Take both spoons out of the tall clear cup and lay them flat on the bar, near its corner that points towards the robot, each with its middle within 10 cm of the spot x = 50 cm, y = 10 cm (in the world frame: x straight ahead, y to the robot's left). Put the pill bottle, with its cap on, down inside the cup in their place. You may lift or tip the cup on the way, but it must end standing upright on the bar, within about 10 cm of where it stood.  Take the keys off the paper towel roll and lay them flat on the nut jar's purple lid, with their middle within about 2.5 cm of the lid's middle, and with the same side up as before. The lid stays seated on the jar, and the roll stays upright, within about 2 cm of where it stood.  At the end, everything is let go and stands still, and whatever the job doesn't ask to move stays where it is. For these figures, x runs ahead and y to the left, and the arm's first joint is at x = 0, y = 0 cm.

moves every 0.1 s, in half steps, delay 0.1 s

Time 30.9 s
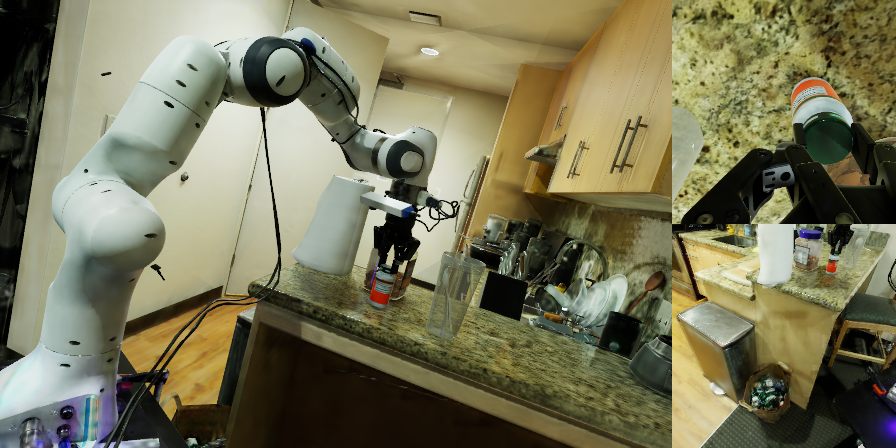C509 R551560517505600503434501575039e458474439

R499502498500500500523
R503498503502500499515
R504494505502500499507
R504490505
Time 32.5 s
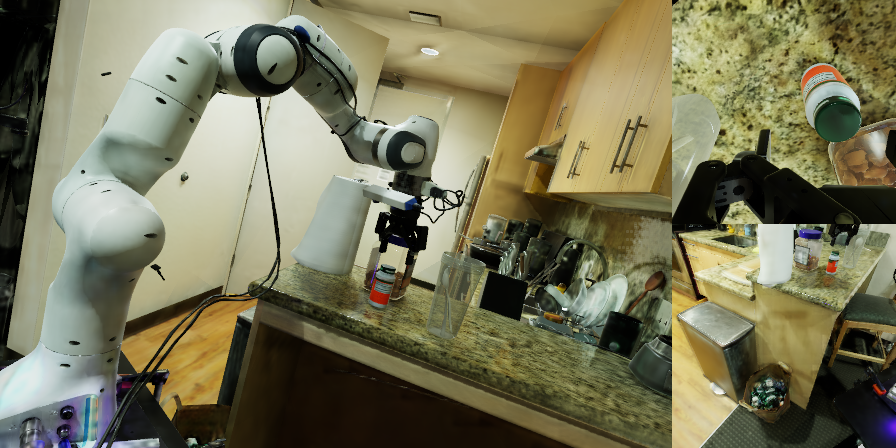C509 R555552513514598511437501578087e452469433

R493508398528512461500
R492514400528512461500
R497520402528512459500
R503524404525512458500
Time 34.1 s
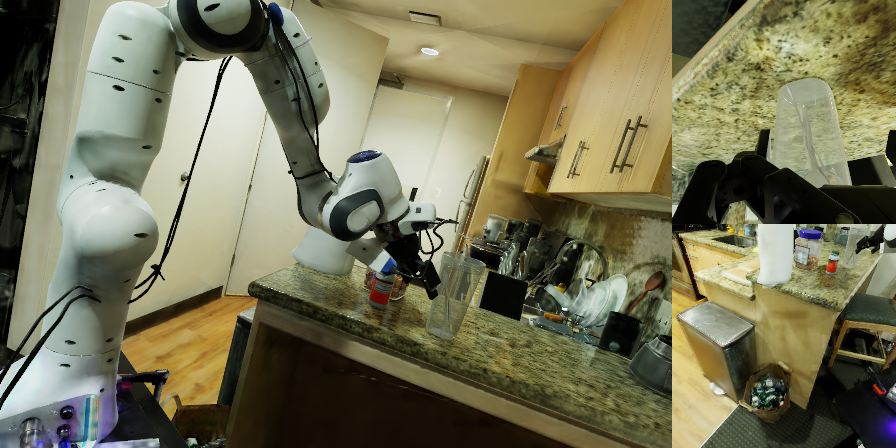C509 R567560483562571532454500589087e443462419

R503514492502500490500
R498510496501498493500
R494508501
R490506502
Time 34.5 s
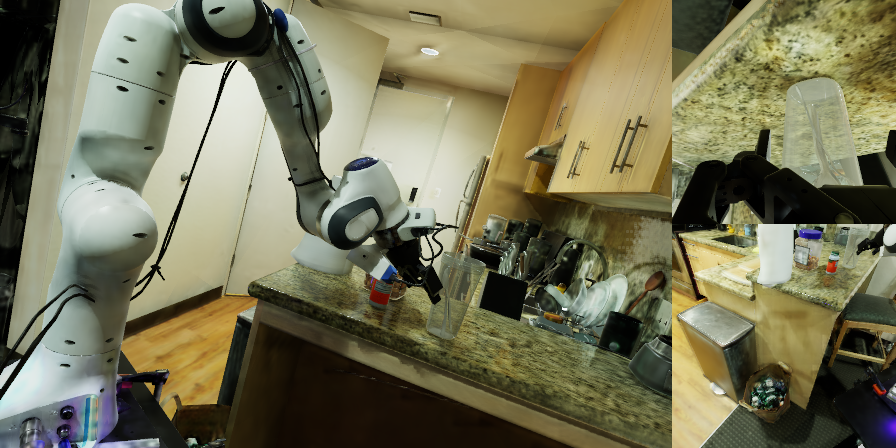C509 R569561482564570532455500590087e444463419

R491504504
R490504502
R490506502
R491504504
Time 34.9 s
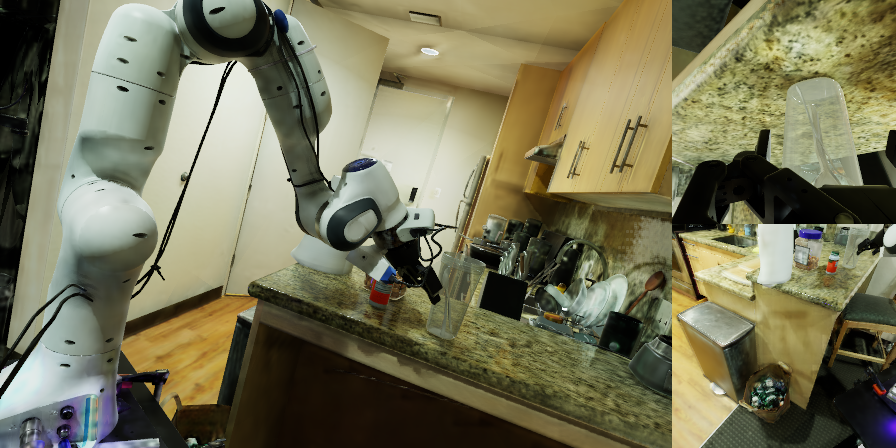C509 R568561482565569533455500589087e445463419

R495502504
R497500503
hold
hold
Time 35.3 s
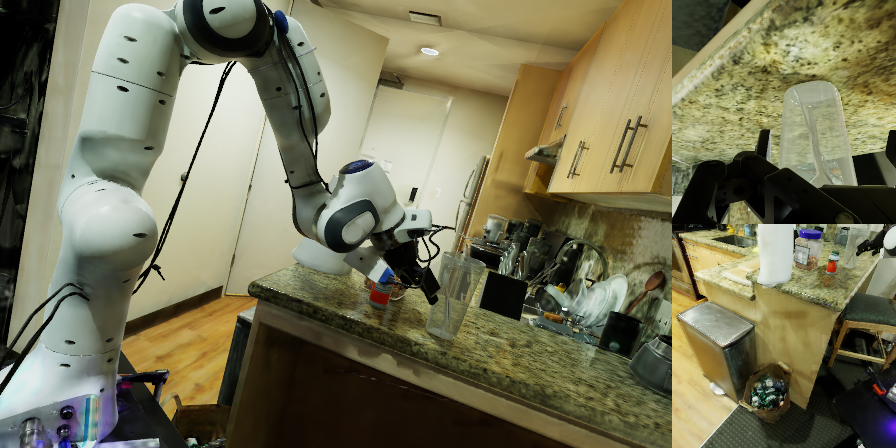C509 R568562482565568533454501589087e445463420

hold
hold
R524514513504500494500
R546528525507500490500
R546532523507502492500
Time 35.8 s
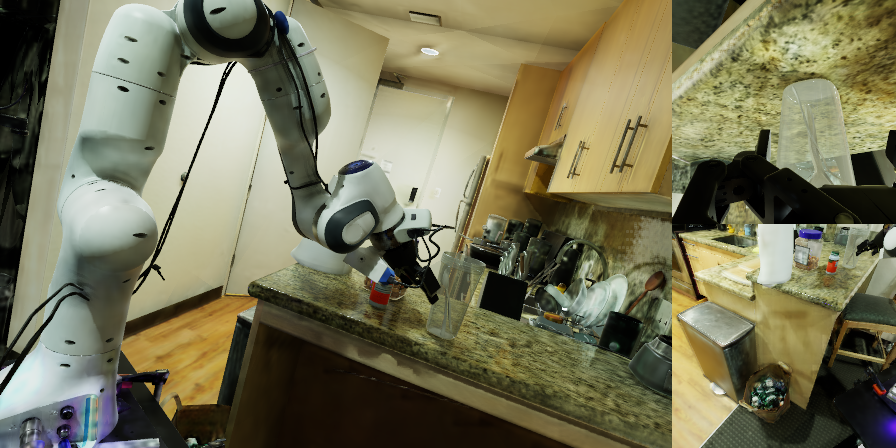C509 R568562483566566534453501588087e447464421

R564542530507502490500
R576542536508502490500
R568532533508502490500
R569530532507502492500
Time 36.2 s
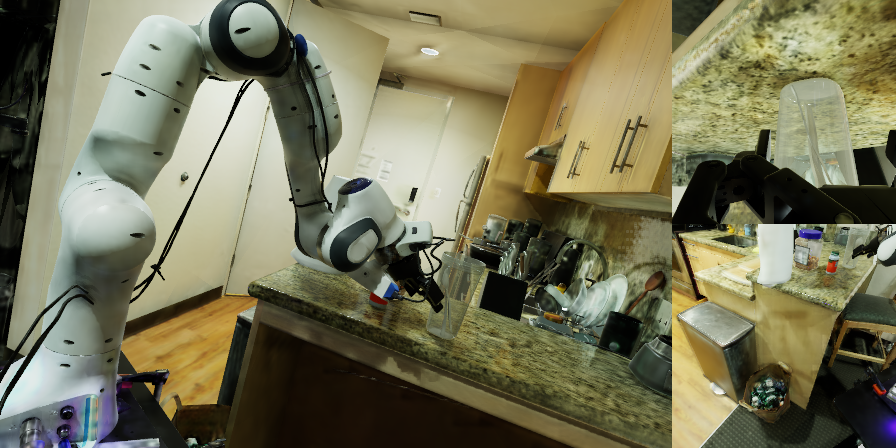C509 R575567487570562536453501588087e454468426

R567524531507502492500
R560514526506502493500
R555510524506502495500
R549510522506502495500
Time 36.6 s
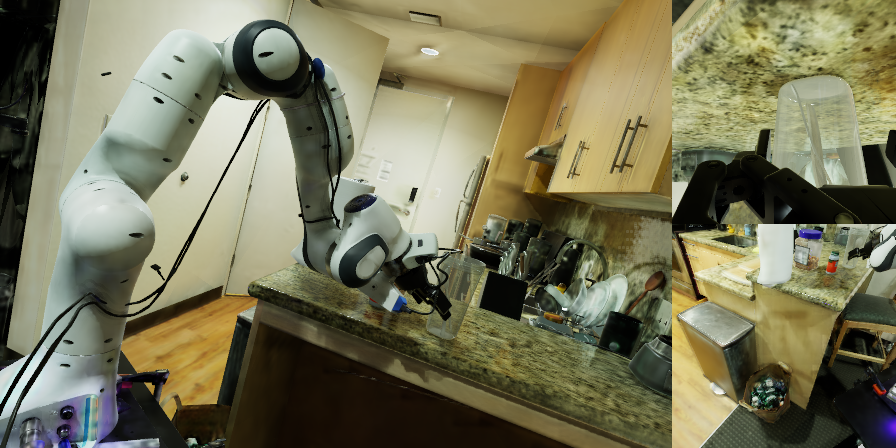C509 R580570490571559537453502588086e461472430

R546508519505502496500
R542506516505502498500
R539506513505502498500
R534504511505502498500
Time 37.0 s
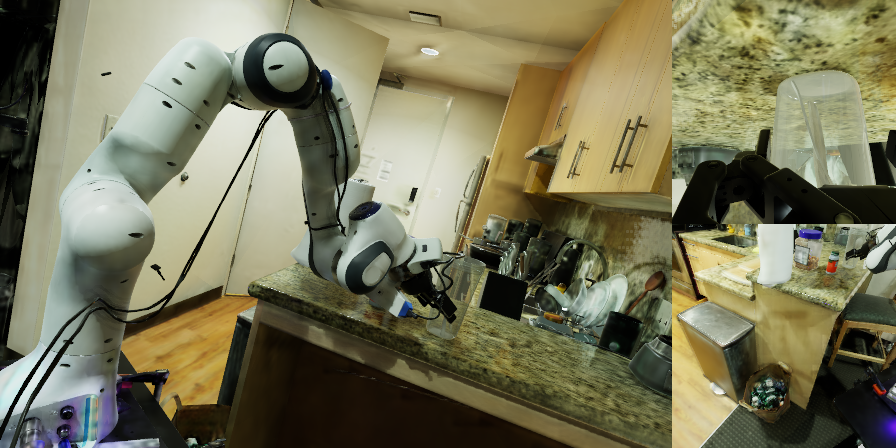C509 R585572492573558538453502588086e465475433

R534502511
R532502512
R529500511
R526498508
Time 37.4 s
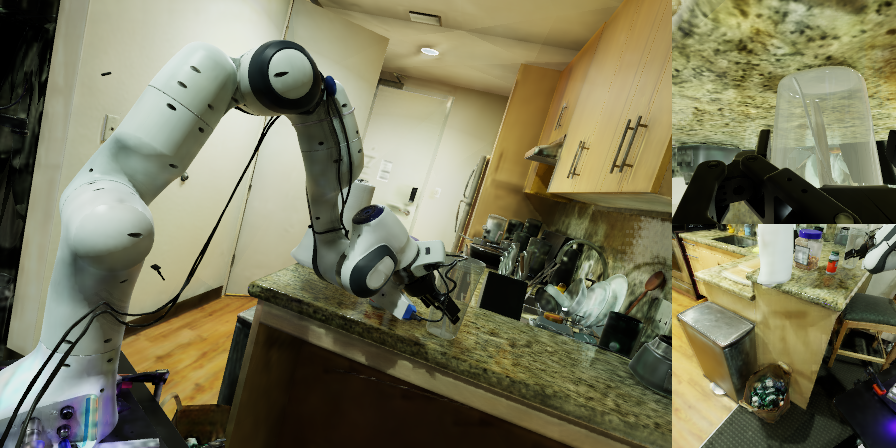C509 R587572494573556538453502588086e466476434

R522500505
R517500503
R516500502
R514500502
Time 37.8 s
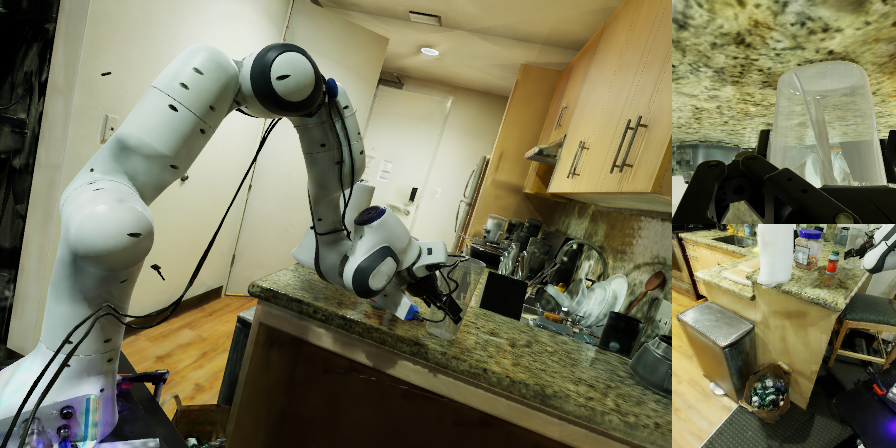C509 R588572494573556538453502588086e467477434

R514500502
R513500501
R509502500
R504502500
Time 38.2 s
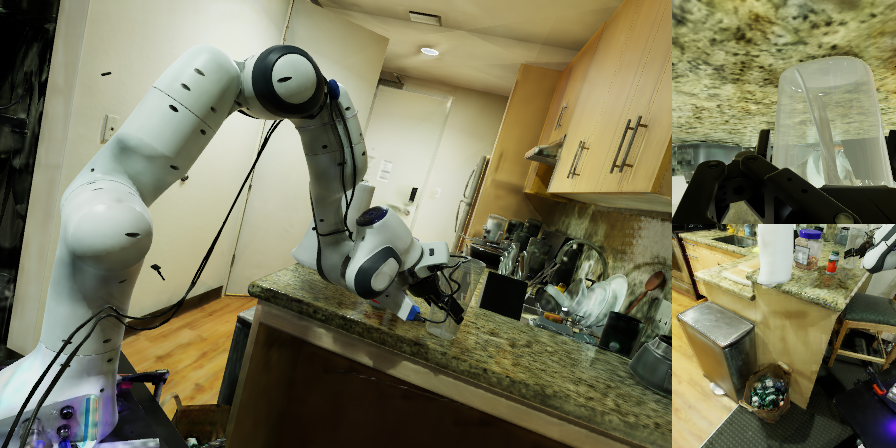C509 R590572494574556539453500588086e468477434

hold
hold
hold
hold
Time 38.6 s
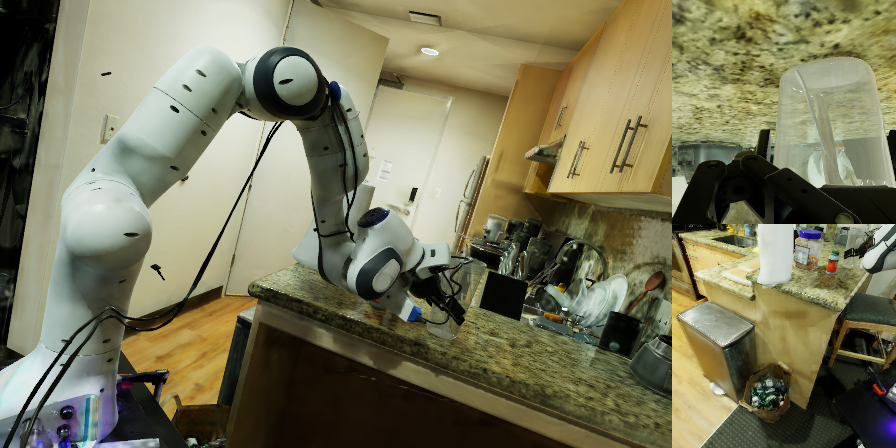C509 R590572494574556539453500589086e469478434

hold
R497500499498502501460
R498500501498502501460
R498500501500500500460
R497500499500500500460
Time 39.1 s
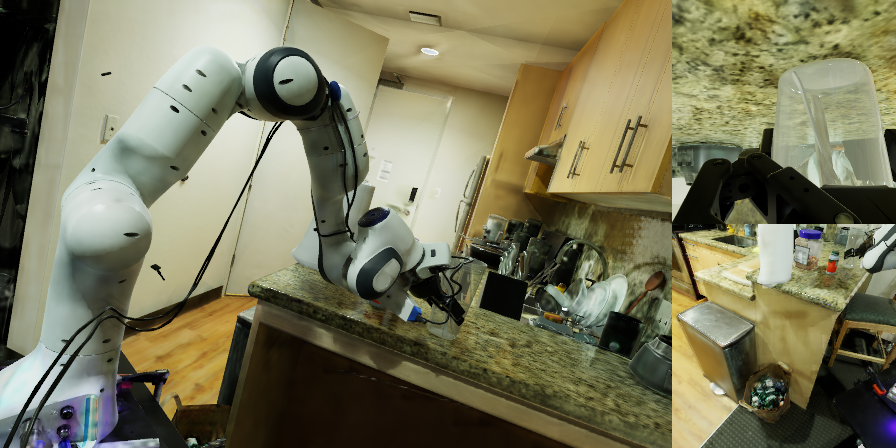C509 R590572494573556539453500589082e469478434

R497500499500500500460
hold
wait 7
R479462492491500515490
R458426484484500527490
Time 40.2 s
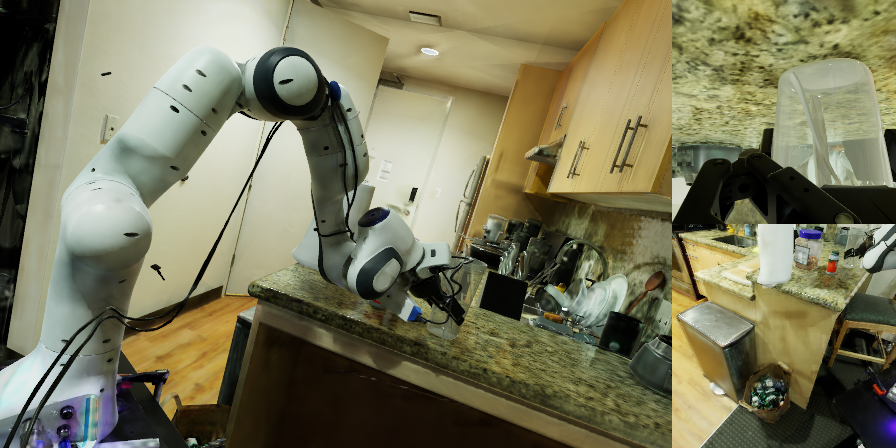C509 R590572494573557538454500589082e466476432

R430420481481500531490
R409416478486498526490
R394432475489498520490
R413464478493498514490
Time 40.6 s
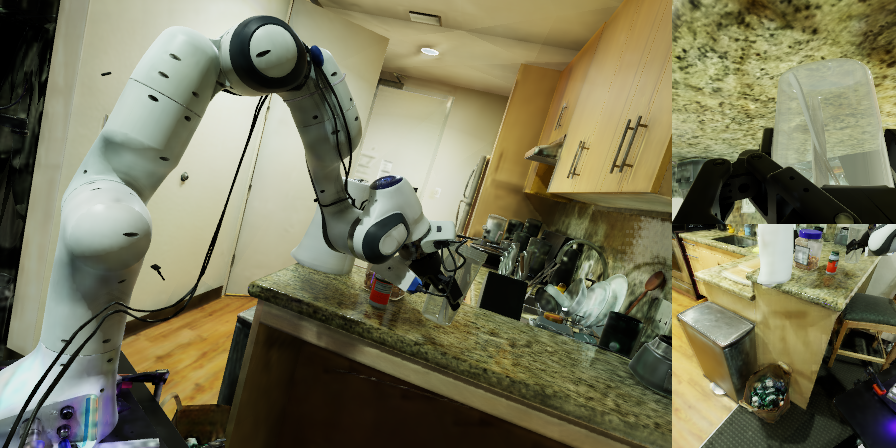C509 R583564494564569533454501589082e458470428

R412478476492498512490
R410482477492498512490
R403478480491498515490
R424474486493498510490
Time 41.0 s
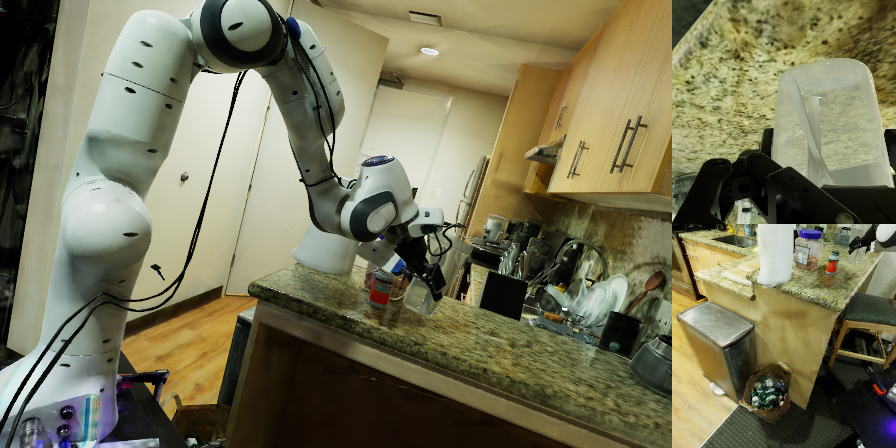C509 R569562491557576530453501588082e447464422

R417468487493498510490
R412468485492498512490
R402470483491498515490
R424470486493500510490
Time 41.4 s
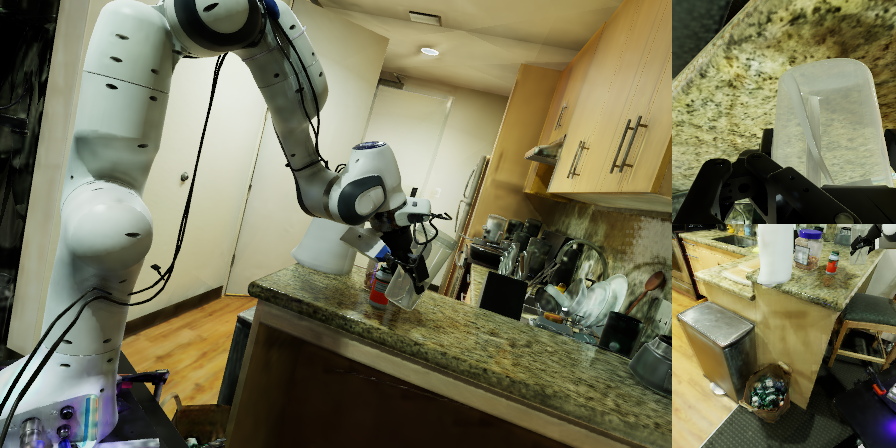C509 R558560490551582527451501587082e439461417

R419468486495500509490
R415470486494500511490
R405472484493500514490
R426472487495500509490
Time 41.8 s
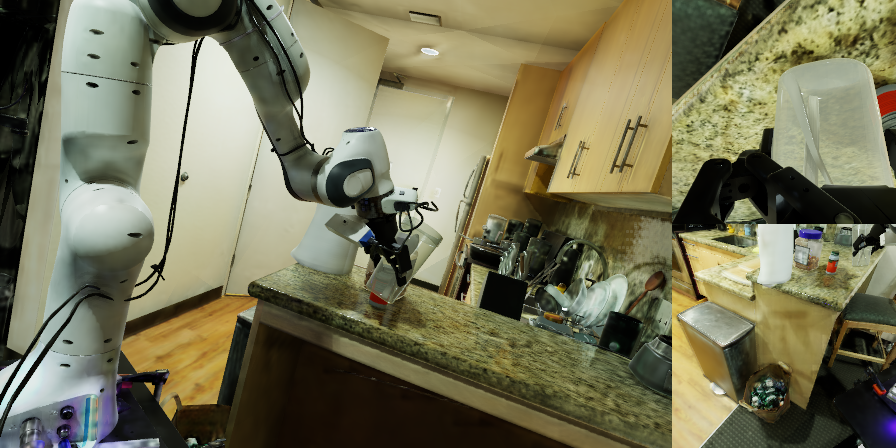C509 R546559488545586524451501587082e430460412

R423470489495500509490
R415472488496500511490
R405474488493500514490
R426476492496500511490
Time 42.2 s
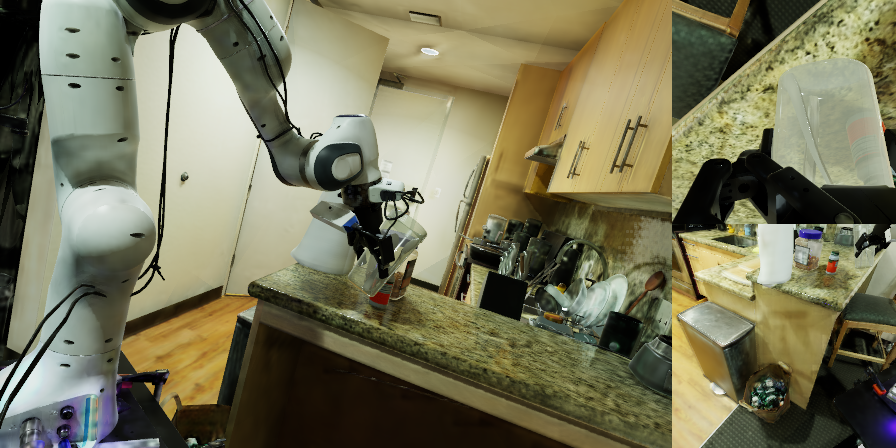C509 R535557486538590520450502587082e423459408

R422478493496500511490
R419482495496500511490
R405486495495500513490
R427484498498500510490
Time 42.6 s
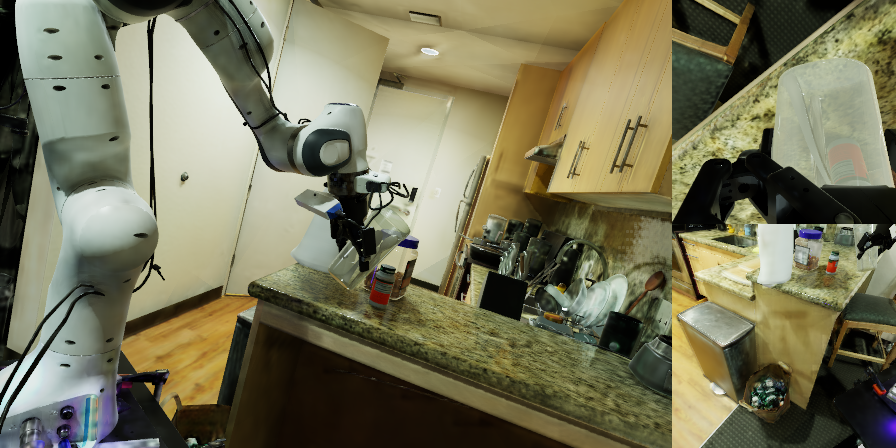C509 R523556485531593517449501586082e416460403

R424486497493500514490
R420490497489500520490
R420494499488500521490
R416496507485500524490
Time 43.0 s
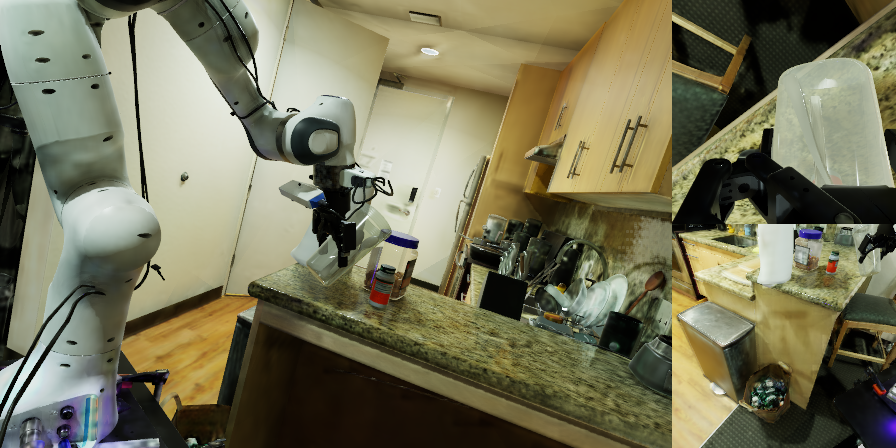C509 R510557484521597512448501586082e412460400

R413496511484500527490
R421496514486500526490
R422500518486502526490
R422504518484502527490
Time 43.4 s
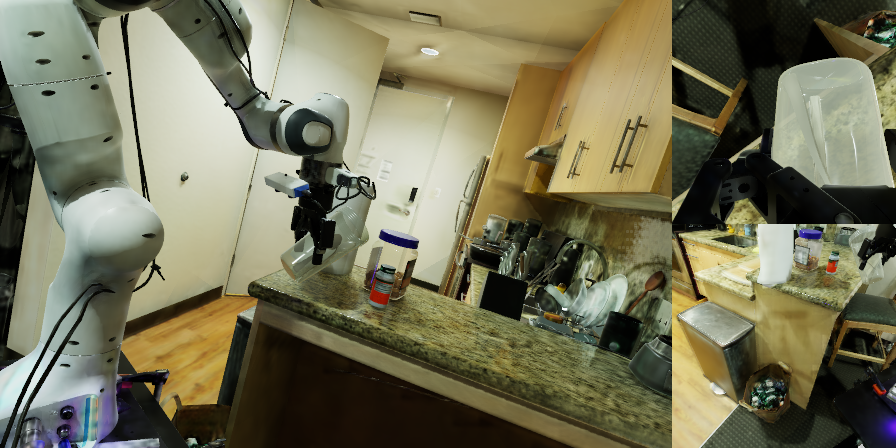C509 R496559484507600503447501585082e412460400

R428508520484502527490
R425512523482500528490
R424516526483500530490
R428514526482500528490
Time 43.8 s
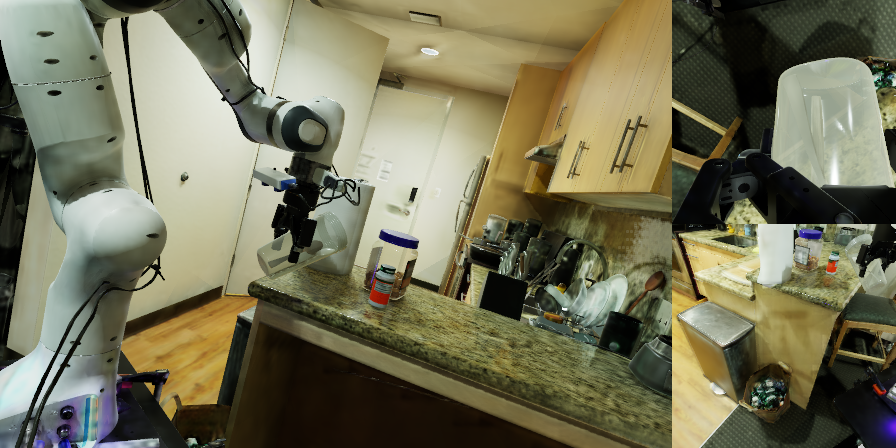C509 R485561484495600495446501584082e413460401

R426516527482500528490
R425516528481502531490
R428514526482502528490
R426516527480502529490
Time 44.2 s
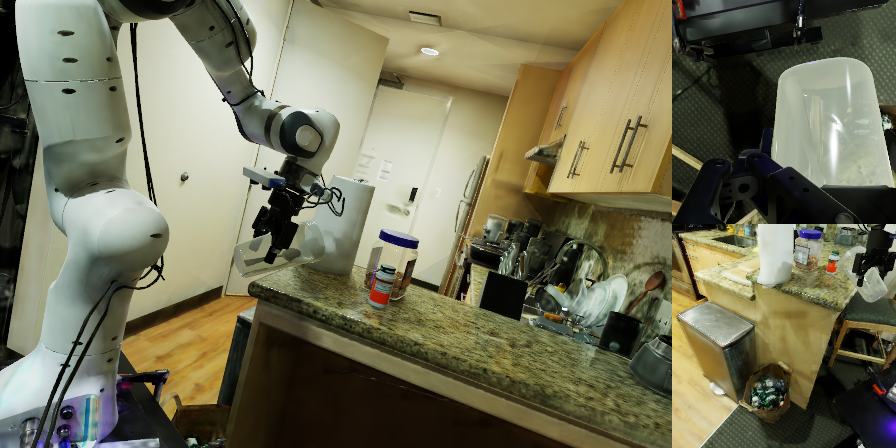C509 R470566485478596485445501584082e417460406

R424516526481500531490
R426514527482502528490
R458502528479502531490
R486490528474502536490
